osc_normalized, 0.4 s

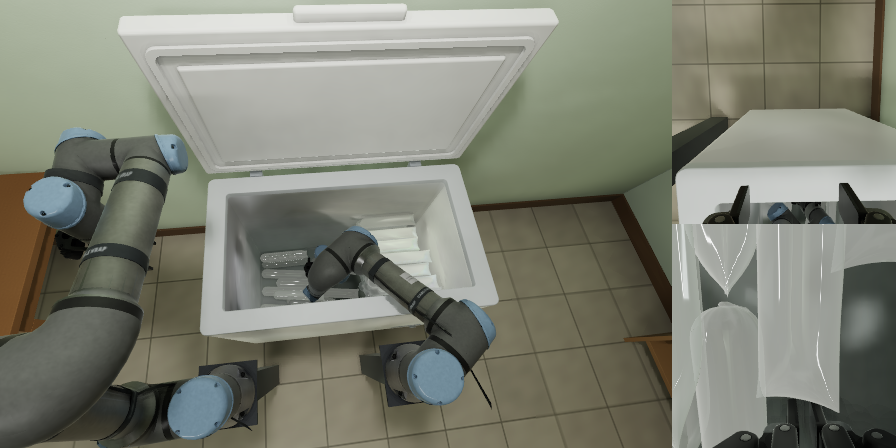R 422 -64 24, -27 -4 -96, 96 -12 -26, 12. L 351 409 910, 0 0 -100, 100 0 0, 64. Camera 78 1 1688, 38 -9 -92, -11 -99 5

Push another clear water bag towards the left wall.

[0.014, 0.117, 0.003, 0.020, 0.021, -0.015, 0.73, 0.000, 0.000, 0.000, 0.000, 0.000, 0.000, -0.46]
